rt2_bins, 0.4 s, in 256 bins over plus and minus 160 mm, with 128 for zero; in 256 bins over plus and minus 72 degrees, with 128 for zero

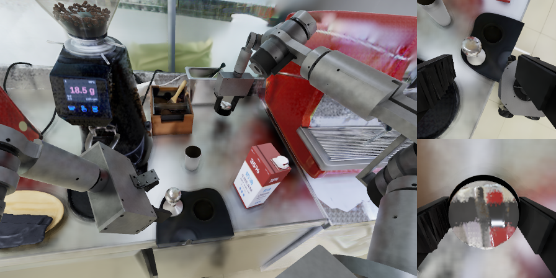R 769 -495 57, 8 8 -99, -13 -99 -9, 69. L 421 -74 157, 4 -50 -86, -100 -8 0, 71. Base. Head -30 48. Camera 210 -26 574, 57 -42 -71, -48 -87 14

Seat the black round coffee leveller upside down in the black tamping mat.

0 102 153 124 139 138 125 156 128 128 128 128 128 128 0 128 128 128 128 128
